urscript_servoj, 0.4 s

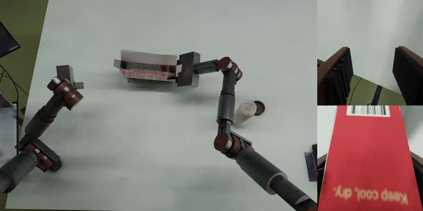R joints -45 103 134 -51 11 81 71, 662 -88 87, 21 69 -70, -97 7 -22, 42. L joints -124 -85 123 -109 -3 125 39, 543 324 184, 37 15 -92, -91 -12 -39, 37. Camera 79 -39 1191, 36 1 -93, 1 -100 0
servoj([-0.7940, 1.7905, 2.3307, -0.8896, 0.1975, 1.4128, 1.2402]) # right
rq_move(105) # right
servoj([-2.1678, -1.4832, 2.1516, -1.9033, -0.0446, 2.1738, 0.6747]) # left
rq_move(125) # left

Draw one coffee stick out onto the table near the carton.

servoj([-1.0226, 1.9117, 2.1747, -1.2163, 0.3093, 1.1971, 1.2348]) # right
rq_move(112) # right
servoj([-2.1607, -1.4565, 2.2832, -1.9237, -0.0164, 2.1111, 0.7651]) # left
rq_move(127) # left
